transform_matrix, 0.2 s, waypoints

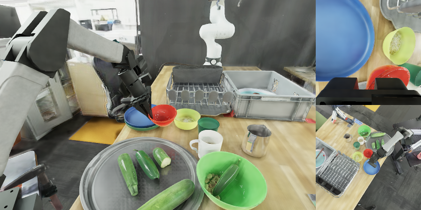R 428 207 87, 41 -16 -90, 76 -48 44, 4. Camera 242 -279 405, 37 81 -46, 90 -43 -5
matrix: 0.499 0.762 0.412 0.428 0.863 -0.477 -0.163 0.207 0.072 0.437 -0.896 0.087; gripper: 0.004

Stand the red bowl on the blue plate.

matrix: 0.498 0.752 0.432 0.427 0.862 -0.483 -0.152 0.206 0.094 0.448 -0.889 0.106; gripper: 0.000
